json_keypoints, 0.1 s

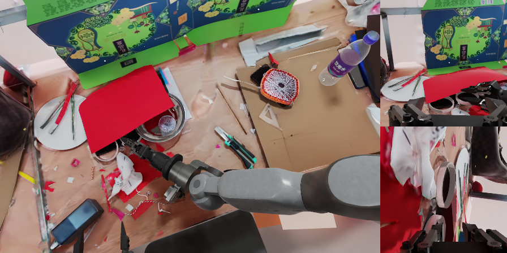R 635 122 42, 75 60 -29, 15 27 95, 29. L 409 201 179, 95 -16 -28, -17 -99 1, 89. Camera 388 2 772, 29 -11 -95, -33 -94 0
{"right": {"points": [545.1, 51.0, 76.8, 631.4, 115.7, 18.7, 638.8, 129.1, 65.3]}, "left": {"points": [295.6, 220.3, 212.2, 400.0, 146.7, 179.4, 418.3, 254.5, 178.0]}}

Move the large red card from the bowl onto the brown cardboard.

{"right": {"points": [567.3, 72.4, 74.6, 653.5, 138.7, 19.7, 659.8, 150.3, 60.1]}}
